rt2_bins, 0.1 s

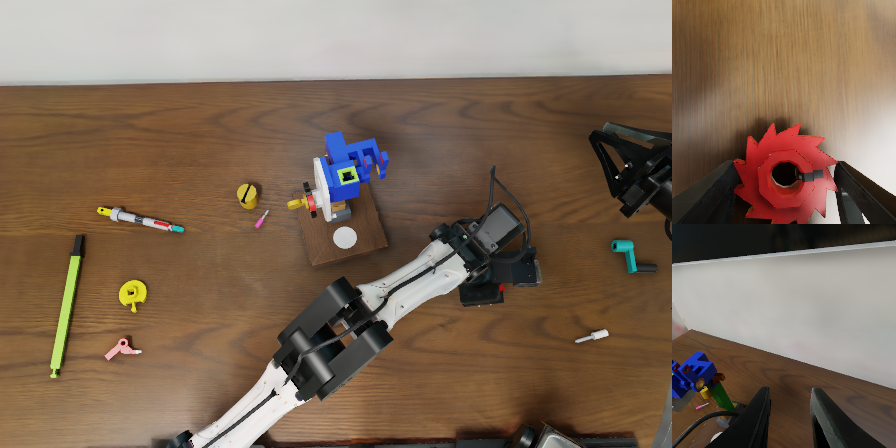R 377 -296 393, 82 56 -13, 53 -82 -20, 23. L 293 -246 19, -3 -48 -87, -100 3 1, 53. Camera 50 42 932, 38 -1 -93, -3 -100 0

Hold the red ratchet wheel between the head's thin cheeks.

0 128 128 128 128 128 128 190 129 129 137 127 128 128 219
